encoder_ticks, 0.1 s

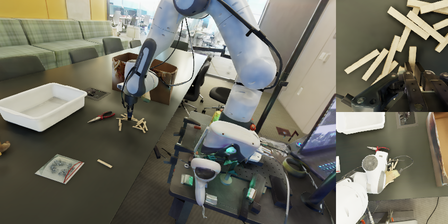R joints -4 44 -1 -123 -1 170 -36, 539 -45 33, 2 0 -100, -53 85 -1, 9. Camera 89 662 599, 25 -82 -51, -91 -38 16
2004,2546,2033,647,2040,3979,1639,9

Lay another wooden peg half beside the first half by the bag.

2007,2494,2031,612,2042,3946,1643,0
